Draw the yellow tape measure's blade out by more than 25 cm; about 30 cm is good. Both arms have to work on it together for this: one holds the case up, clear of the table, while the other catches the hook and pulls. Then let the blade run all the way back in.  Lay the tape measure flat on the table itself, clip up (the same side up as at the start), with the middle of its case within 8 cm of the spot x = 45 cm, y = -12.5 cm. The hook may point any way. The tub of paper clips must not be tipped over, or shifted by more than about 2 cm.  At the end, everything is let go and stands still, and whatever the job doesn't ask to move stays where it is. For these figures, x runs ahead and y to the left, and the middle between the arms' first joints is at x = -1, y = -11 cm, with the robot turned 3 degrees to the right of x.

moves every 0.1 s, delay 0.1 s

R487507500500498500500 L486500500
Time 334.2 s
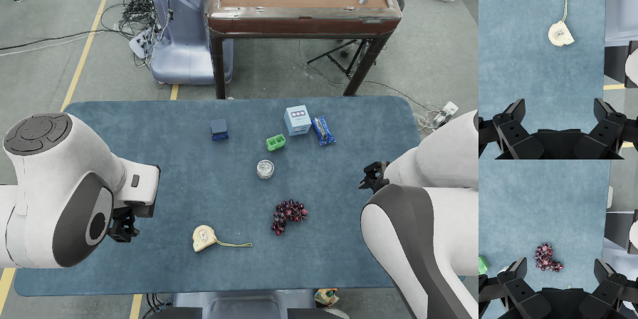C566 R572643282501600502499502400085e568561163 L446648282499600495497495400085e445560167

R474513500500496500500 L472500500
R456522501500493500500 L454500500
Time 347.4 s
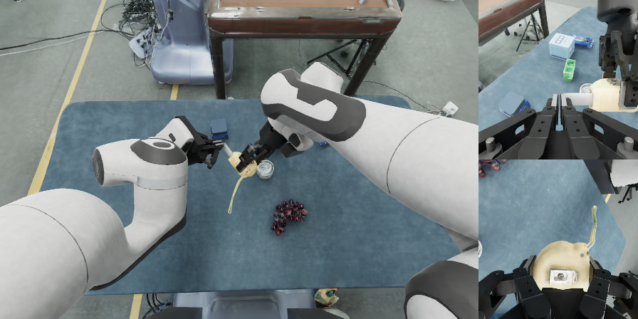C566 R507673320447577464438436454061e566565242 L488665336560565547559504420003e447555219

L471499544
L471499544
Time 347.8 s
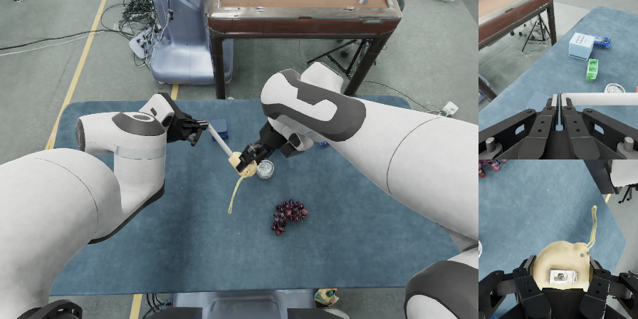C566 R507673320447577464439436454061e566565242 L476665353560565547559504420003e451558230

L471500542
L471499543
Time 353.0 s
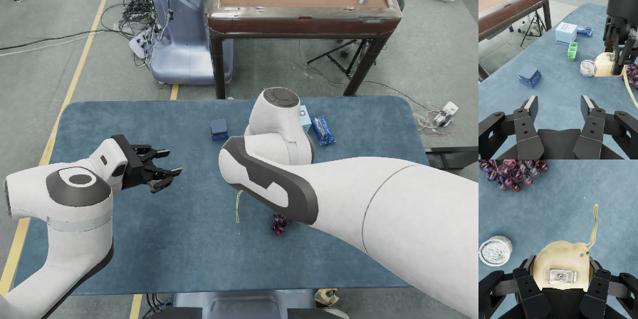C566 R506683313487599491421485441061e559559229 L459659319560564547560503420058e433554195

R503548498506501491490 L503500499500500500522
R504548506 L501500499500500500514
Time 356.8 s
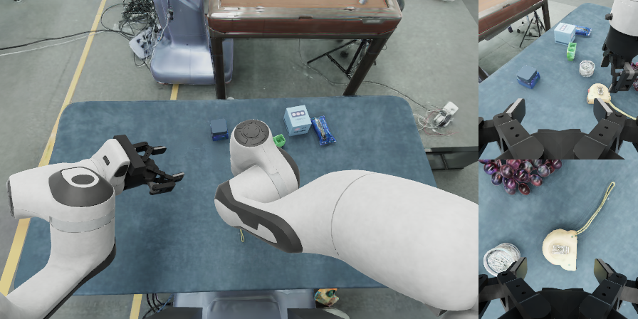C566 R507694312500600501419500441085e556561232 L460659319560564547559503420085e433554195

done
